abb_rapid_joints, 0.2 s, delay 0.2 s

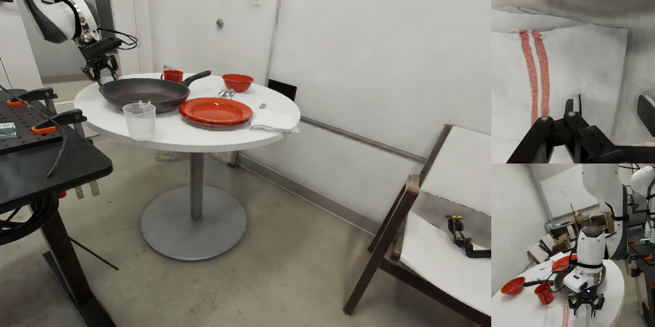R joints 53 45 -21 -123 -43 185 -12, 478 332 23, 34 2 -94, -94 -9 -34, 60. Camera 15 -763 336, 69 50 -52, 64 -76 11
MoveAbsJ [53.1,44.9,-21.3,-123.5,-43.3,184.6,-11.5], vmax, fine, tool0;
g_MoveTo 59.6;

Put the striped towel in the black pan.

MoveAbsJ [53.2,45.5,-21.7,-123.4,-43.3,185.2,-11.4], vmax, fine, tool0;
g_MoveTo 59.9;
